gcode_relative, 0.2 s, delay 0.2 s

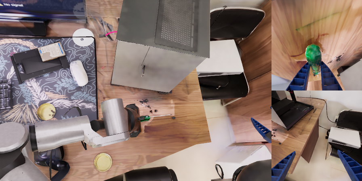R 237 -421 203, 76 29 -58, 34 -94 -2, 102. L 287 32 37, 14 -40 -91, 99 5 13, 23. Camera 169 191 866, 28 -19 -94, -11 -98 16

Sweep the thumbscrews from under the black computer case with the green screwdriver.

T2 G91 G1 X-28.3 Y-18.2 Z-1.1 A-0.1 B2.0 C-1.0 S0.0
